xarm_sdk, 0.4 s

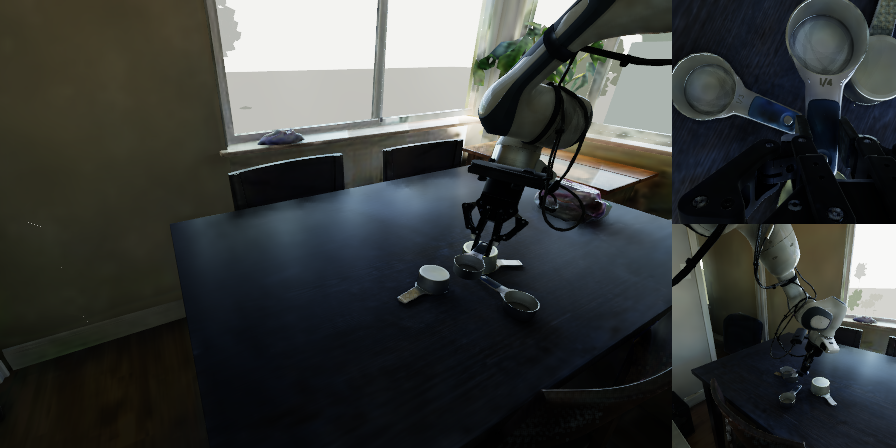R 597 -74 95, -12 36 -92, 91 40 4, 24. Camera 195 499 475, 79 -42 -46, -47 -88 0
arm.set_servo_cartesian([597.0, -74.5, 95.0, 177.4, -22.3, 114.7])
arm.set_gripper_position(235)

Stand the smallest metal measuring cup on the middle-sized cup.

arm.set_servo_cartesian([611.1, -73.1, 93.8, 179.9, -22.4, 121.5])
arm.set_gripper_position(0)
